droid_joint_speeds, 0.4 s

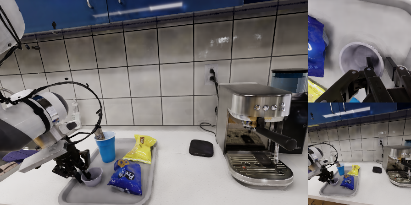R joints 32 16 -22 -152 -63 162 50, 386 37 31, 13 -36 -93, -31 87 -38, 26. Camera -3 -337 414, 94 22 -25, 21 -97 -7

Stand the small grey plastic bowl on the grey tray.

[0.00, 0.00, 0.00, 0.00, 0.00, 0.00, 0.00, 0.70]
